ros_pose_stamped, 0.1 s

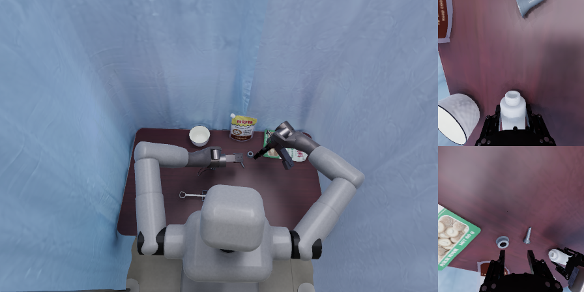R 481 -176 104, 5 31 -95, -63 75 21, 40. L 480 66 28, 40 8 -91, -91 -11 -41, 43. Camera -124 41 1285, 48 -1 -88, 2 -100 2
right_pose: {position: {x: 0.4806, y: -0.1764, z: 0.1035}, orientation: {x: -0.326, y: 0.932, z: 0.138, w: 0.073}}
right_gripper: {position: 0.0401}
left_pose: {position: {x: 0.4801, y: 0.0657, z: 0.0281}, orientation: {x: -0.733, y: 0.647, z: -0.128, w: 0.167}}
left_gripper: {position: 0.0431}

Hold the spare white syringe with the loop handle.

right_gripper: {position: 0.0400}
left_pose: {position: {x: 0.4850, y: 0.0672, z: 0.0274}, orientation: {x: -0.727, y: 0.651, z: -0.129, w: 0.175}}
left_gripper: {position: 0.0000}
